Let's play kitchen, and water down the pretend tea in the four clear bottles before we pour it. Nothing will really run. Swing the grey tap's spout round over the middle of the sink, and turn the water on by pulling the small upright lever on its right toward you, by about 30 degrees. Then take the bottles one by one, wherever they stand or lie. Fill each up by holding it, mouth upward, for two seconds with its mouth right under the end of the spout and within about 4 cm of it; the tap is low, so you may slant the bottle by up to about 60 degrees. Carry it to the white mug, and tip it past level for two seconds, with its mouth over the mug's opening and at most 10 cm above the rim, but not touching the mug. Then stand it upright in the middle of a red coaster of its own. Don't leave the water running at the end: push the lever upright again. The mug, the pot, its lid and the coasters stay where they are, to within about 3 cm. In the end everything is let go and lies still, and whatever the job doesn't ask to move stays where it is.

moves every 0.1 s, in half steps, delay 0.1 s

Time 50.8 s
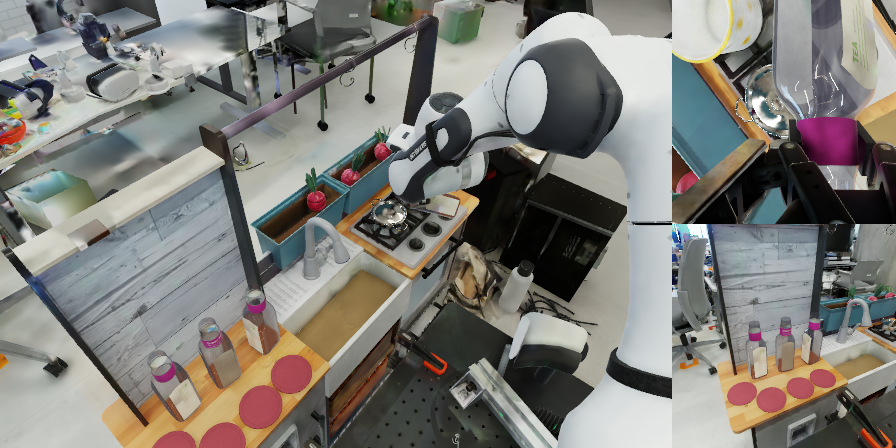C546 R543689452493595531516531406040e569557346

R487494438493506512490
R480494433492506514490
R489494448495506511490
R487492449495506511490
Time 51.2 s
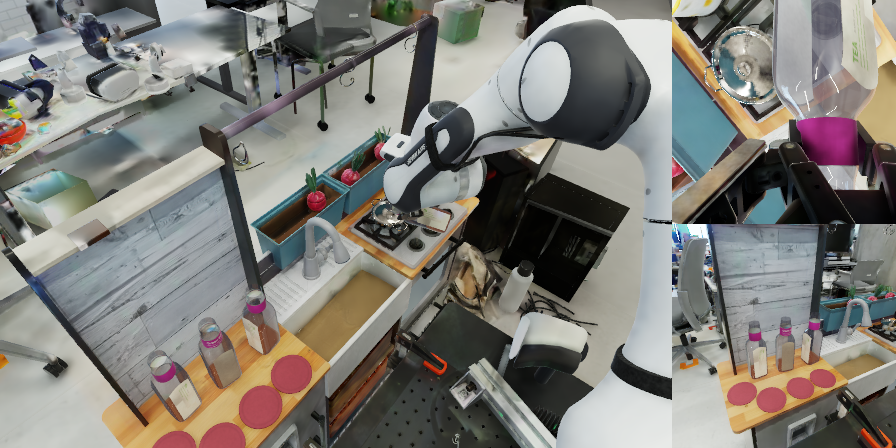C546 R536689441488596527515528405040e570553343

R486494446495506511490
R477496441493506512490
R486494455495506511490
R484494456495506511490
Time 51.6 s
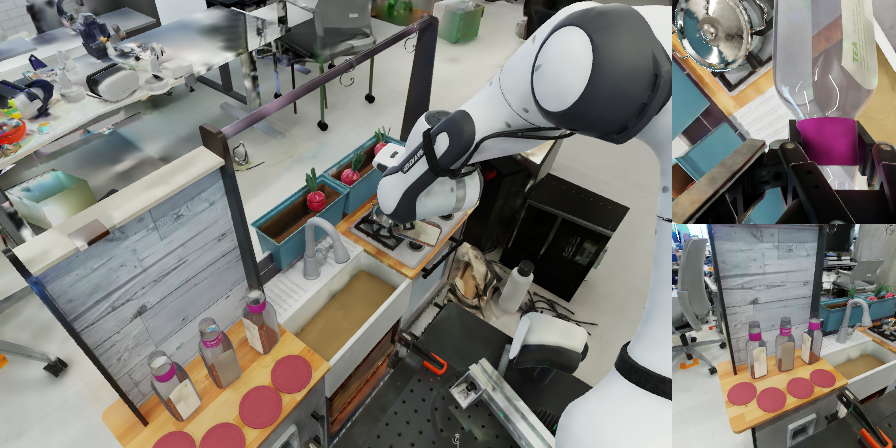C546 R530690432483596523515526405040e570550341

R482494455495506511490
R476494449495506511490
R486494461496506509490
R481494462496506509490
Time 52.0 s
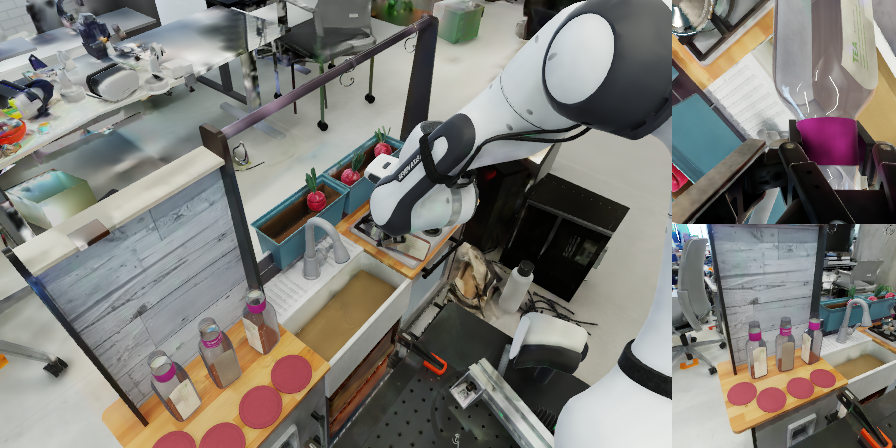C546 R522690420478596520516523404040e571547339

R478494460495506511490
R471494455495506511490
R481494468496506509490
R476494468496506509490
